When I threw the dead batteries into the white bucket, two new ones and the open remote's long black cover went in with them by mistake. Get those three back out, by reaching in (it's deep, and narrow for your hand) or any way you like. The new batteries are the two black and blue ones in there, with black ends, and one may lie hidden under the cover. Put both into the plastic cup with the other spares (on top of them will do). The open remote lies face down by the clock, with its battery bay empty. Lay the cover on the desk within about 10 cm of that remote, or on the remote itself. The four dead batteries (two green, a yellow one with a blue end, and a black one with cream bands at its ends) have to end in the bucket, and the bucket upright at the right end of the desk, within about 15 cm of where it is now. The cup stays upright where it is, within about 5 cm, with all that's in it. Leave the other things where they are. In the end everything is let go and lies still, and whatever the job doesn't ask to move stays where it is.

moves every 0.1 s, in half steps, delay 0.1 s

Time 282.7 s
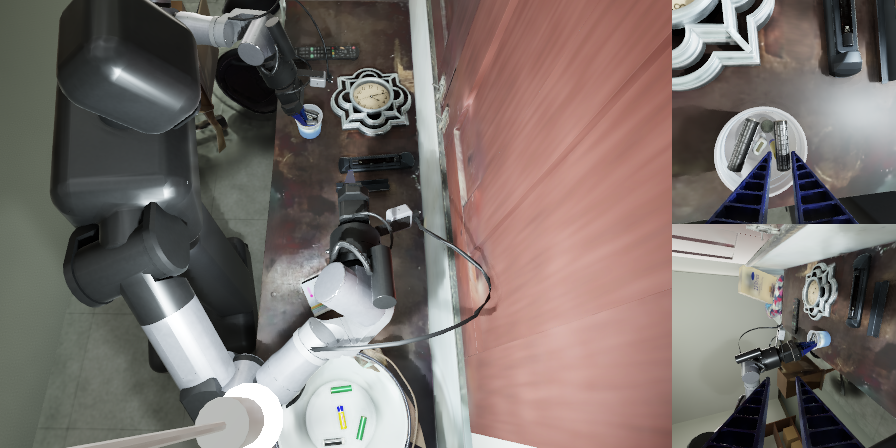C568 R509694354506536593507593464028e461692251 L480765436538591481500479402019e392699460

hold
hold
hold
L496472502
L492444503
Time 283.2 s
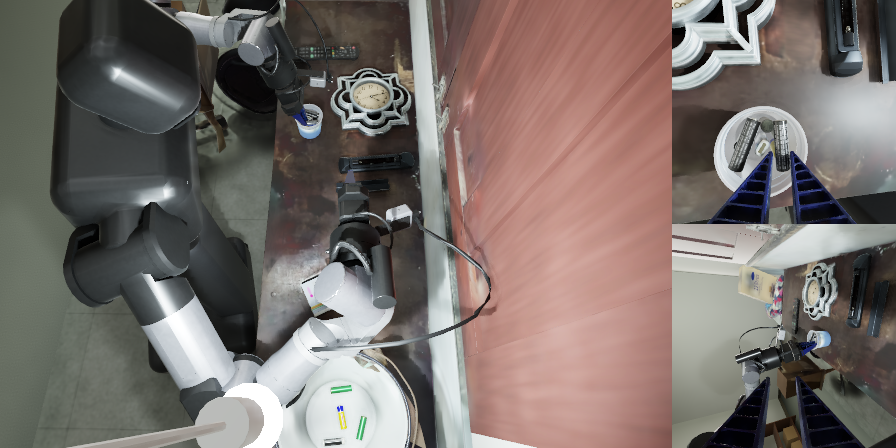C568 R509694354506536593507593464028e461692251 L479764436537591480501479402019e392697461

L498414506502502498521
L498402504502502498521
L502414502502502498528
L502434500500502498518e513486511
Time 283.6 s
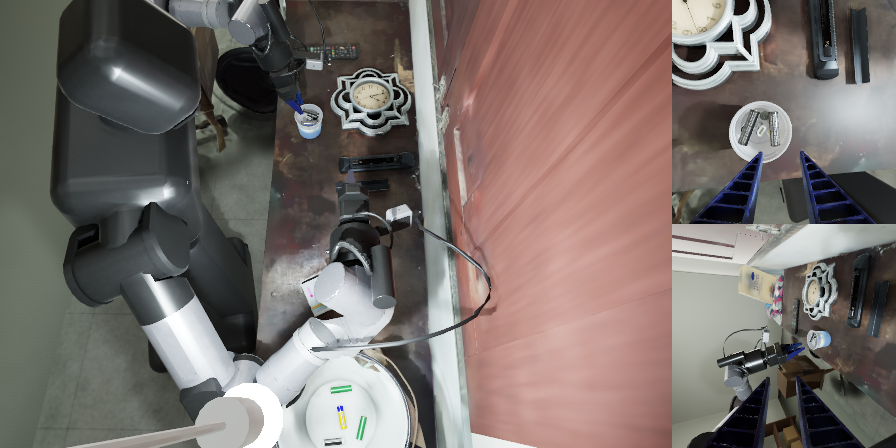C568 R509694354506536593507593464028e461692251 L478746436537591481500479402047e392692465

L504464500500500498509e508498503
L504488500
hold
hold
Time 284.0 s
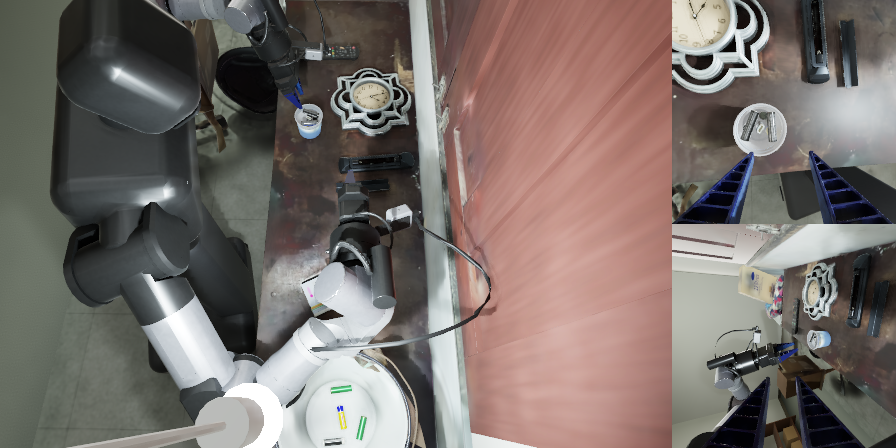C568 R509694354506536593507593464028e461692251 L479742436538591481500479402056e394691466

hold
hold
hold
hold
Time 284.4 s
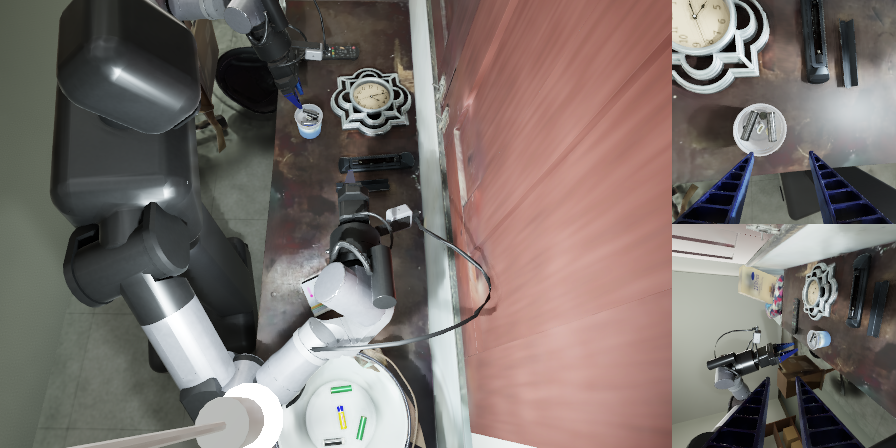C568 R509694354506536593507593464028e461692251 L479742436538590481500479402056e394691466

hold
hold
hold
hold
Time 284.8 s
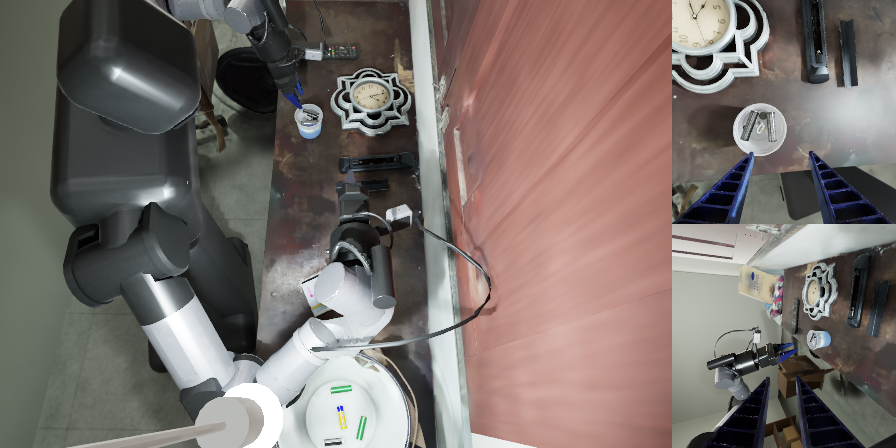C568 R509694354506536593507593464028e461692251 L478742436538590481500479402056e394691466

hold
hold
hold
hold
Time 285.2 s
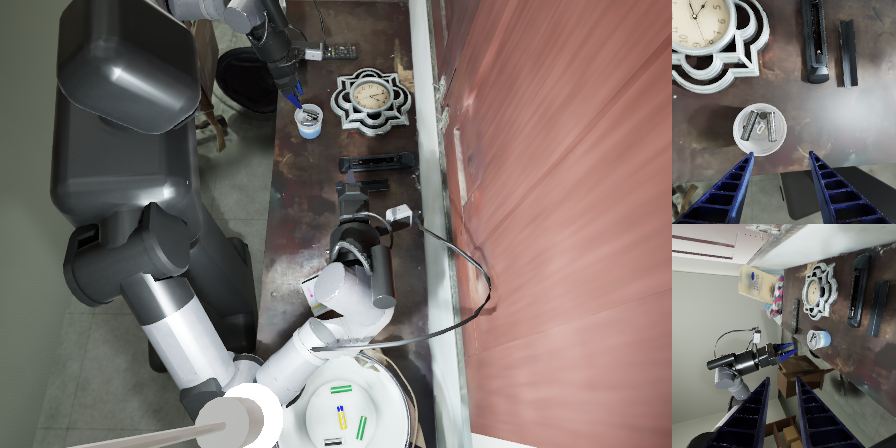C568 R509694354506536593507593464028e461692251 L478742436538590481500479402056e394691466

done
